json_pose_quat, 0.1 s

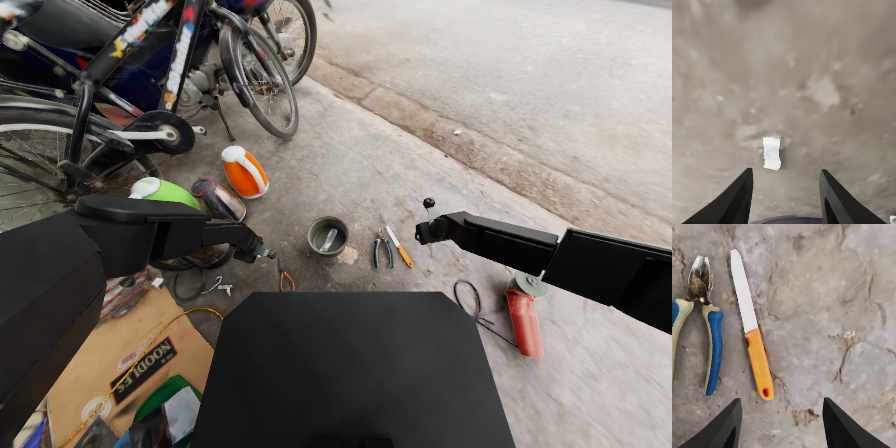R 507 -280 150, 25 4 -97, 19 -98 1, 49. L 480 361 36, 4 16 -99, -96 27 1, 41. Base. Camera 217 24 752, 49 1 -87, 0 -100 -1
{"right": {"position": [0.507, -0.280, 0.150], "rotation": [0.009, -0.987, -0.095, -0.129], "gripper": 0.049}, "left": {"position": [0.480, 0.361, 0.036], "rotation": [0.064, -0.603, 0.793, 0.052], "gripper": 0.041}, "base": [0.000, 0.000, 0.000]}

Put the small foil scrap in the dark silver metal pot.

{"right": {"position": [0.507, -0.281, 0.150], "gripper": 0.050}, "left": {"position": [0.483, 0.362, 0.031], "rotation": [0.065, -0.605, 0.792, 0.051], "gripper": 0.044}}
